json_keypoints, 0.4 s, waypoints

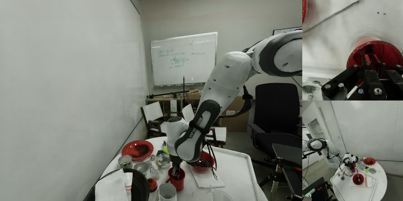R 619 63 64, 1 -2 -100, -17 99 -2, 6. Camera 394 566 632, 56 -79 -24, -82 -56 -8
{"arm": {"points": [617.5, 65.3, 183.7, 621.2, 50.5, 64.0, 616.8, 76.3, 63.5]}}

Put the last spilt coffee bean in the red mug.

{"arm": {"points": [617.3, 66.4, 184.6, 617.8, 56.8, 64.5, 614.9, 76.6, 64.6]}}
